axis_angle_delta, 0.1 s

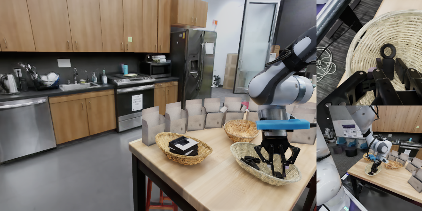R 313 -81 29, -43 23 -87, 76 61 -21, 27. Camera 77 516 423, 84 -45 -31, -47 -88 1

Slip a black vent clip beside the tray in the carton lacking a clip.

rotation: -0.24 0.95 0.22 0.1; gripper: 0.0
